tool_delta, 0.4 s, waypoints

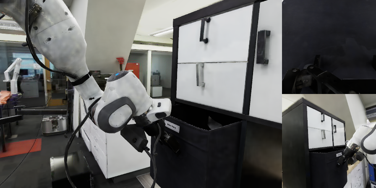R 114 293 609, 52 79 31, -47 -3 88, 88. Camera 539, 0 15 99, 100 -1 0

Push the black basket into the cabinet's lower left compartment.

R441500546501501500500
